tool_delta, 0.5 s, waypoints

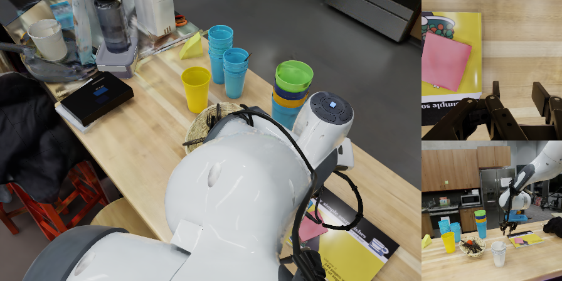R 176 730 442, -2 98 18, -65 -14 74, 43. Camera 813, -1 78 62, 100 1 0

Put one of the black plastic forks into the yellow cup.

R504644492465487436482
